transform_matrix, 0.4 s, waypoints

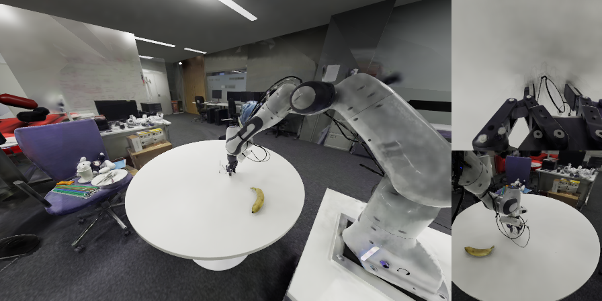R 679 -48 11, -1 0 -100, -19 98 1, 49. Camera 168 542 571, 63 -64 -44, -72 -70 0
matrix: -0.981 -0.194 -0.012 0.679 -0.194 0.981 0.004 -0.048 0.011 0.006 -1.000 0.011; gripper: 0.049

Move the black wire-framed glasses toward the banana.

matrix: -0.921 -0.390 -0.006 0.671 -0.390 0.921 -0.005 -0.051 0.007 -0.002 -1.000 0.013
